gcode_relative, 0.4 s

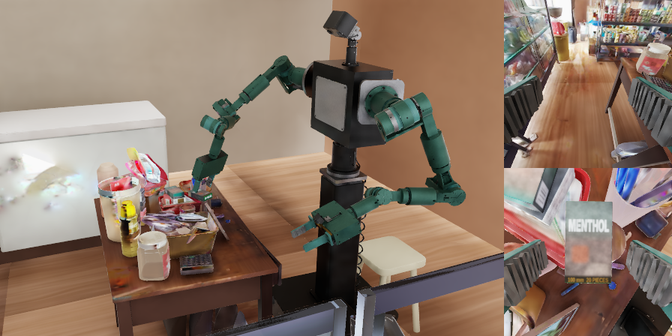R 498 -237 172, 22 -34 -91, -85 -53 -1, 74. L 362 466 248, 94 -1 -35, -1 -100 2, 80. Camera 937 1617 948, -32 -88 -34, -94 34 0

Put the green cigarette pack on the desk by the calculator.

T1 G91 G1 X0.8 Y0.6 Z-8.9 A-0.1 B0.0 C-1.0 S73.3
